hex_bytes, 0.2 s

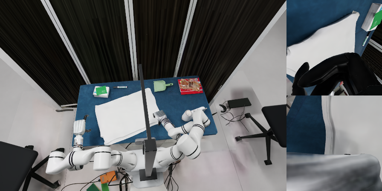R 93 1316 536, -38 91 -17, -41 0 91, 61, tips -26 88 126, -38 137 141, -42 82 97, -58 80 89, -63 82 58. L -429 1166 459, 40 72 57, -13 -57 81, 97, tips 11 68 142, 22 151 146, 29 81 92, 42 77 76, 60 72 74. Camera 1334, -1 86 51, 100 2 0

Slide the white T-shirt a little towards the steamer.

8067F97F98098037FB519800800800800800800800800800800800800800800800800800800800800800000800800800800800800800800800800800800800800800
